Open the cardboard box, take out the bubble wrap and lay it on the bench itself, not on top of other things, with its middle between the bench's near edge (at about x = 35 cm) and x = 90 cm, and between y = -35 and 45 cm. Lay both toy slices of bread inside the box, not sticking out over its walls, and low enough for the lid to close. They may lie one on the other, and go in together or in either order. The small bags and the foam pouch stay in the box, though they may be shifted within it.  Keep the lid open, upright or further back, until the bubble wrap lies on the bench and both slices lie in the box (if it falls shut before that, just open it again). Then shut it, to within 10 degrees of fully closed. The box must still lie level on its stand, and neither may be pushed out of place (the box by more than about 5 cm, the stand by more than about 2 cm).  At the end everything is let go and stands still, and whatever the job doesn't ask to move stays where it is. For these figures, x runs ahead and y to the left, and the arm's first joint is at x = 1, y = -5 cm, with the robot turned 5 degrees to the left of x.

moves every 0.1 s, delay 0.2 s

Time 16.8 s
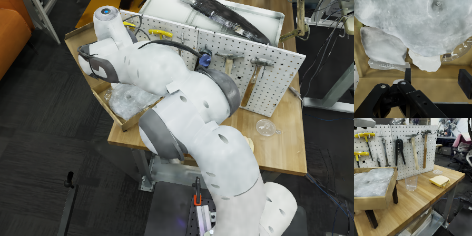C559 R436708430489598514421500438065e502610321

R498501502
R498501502
R498501502
R498501502
R498501502
R498501502
R498501502
R498501502
R498501502
R498500502
R498500501
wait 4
R493511507499501501482
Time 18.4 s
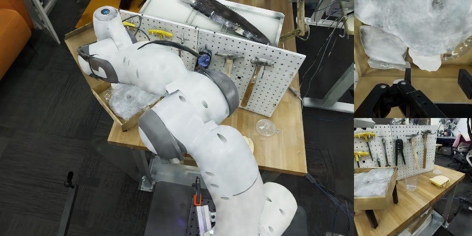C559 R436708430489598515421500438065e501611321

R486522514499501501482
R480532521499501501482
R482529520
R488534515
R494537509
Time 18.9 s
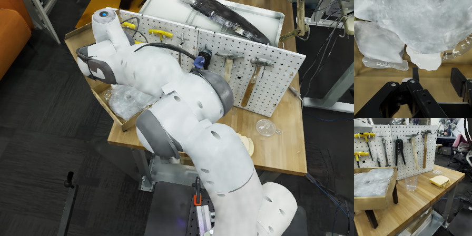C559 R433713433488598514422500438047e499615324

R499533503498502500500
R502529500496502499500
R504519497495502497500
R505511496493502496500
R506505493491502495500
